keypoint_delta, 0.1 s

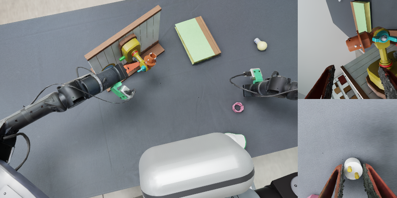R 442 1003 308, -2 97 24, 100 0 9, 21. L -57 751 325, 70 43 57, -55 83 5, 51. Camera 1029, 0 96 27, 100 0 0

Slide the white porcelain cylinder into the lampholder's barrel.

R500496500519500503480500500 L500500500502496500497503500
